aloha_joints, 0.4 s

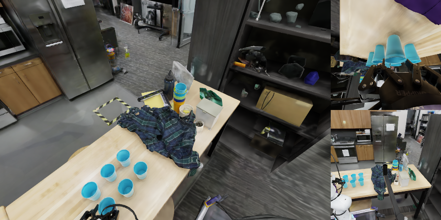R joints -27 -12 53 -154 -64 139 132, 432 64 116, 44 -56 -70, 79 61 1, 73. Camera 142 37 904, 40 -56 -73, -80 -59 1
[-0.477, -0.213, 0.922, -2.696, -1.121, 2.429, 2.300, 0.83]

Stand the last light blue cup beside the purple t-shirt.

[-0.497, -0.153, 0.943, -2.692, -1.175, 2.412, 2.341, 0.68]
